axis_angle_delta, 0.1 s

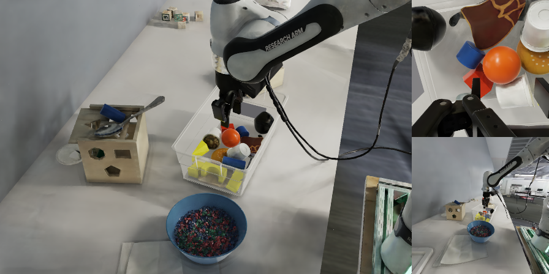R 491 -152 106, -2 -7 -100, 25 96 -7, 56. Camera 262 775 893, 23 -71 -67, -95 -31 0

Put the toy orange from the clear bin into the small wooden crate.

position: 0.0 0.2 -1.2; rotation: 0.00 0.00 -1.00 1.1; gripper: 5.6
